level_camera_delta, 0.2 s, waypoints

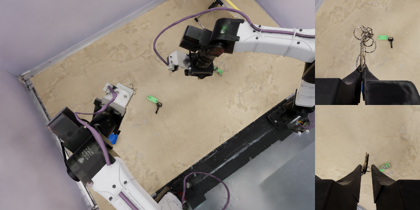R 166 704 300, -18 98 -6, -9 4 99, 18. L -118 571 136, 27 58 77, 90 14 -42, 2. Camera 809, 0 97 24, 100 0 0

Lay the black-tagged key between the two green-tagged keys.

R484554502504503497488 L526500477480474459498
